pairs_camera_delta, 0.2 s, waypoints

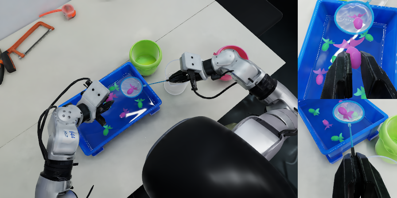R 74 -62 628, -83 23 51, -6 -95 32, 4. L -119 3 607, 47 -30 83, 73 66 -17, 15. Camera 726, 0 -31 -95

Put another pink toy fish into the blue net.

R: position x=+0 y=+0 z=+0 rotation rx=+0.0 ry=+0.0 rz=+0.0 grip=-4 | L: position x=+21 y=-20 z=+11 rotation rx=-0.4 ry=-0.6 rz=-0.6 grip=-8
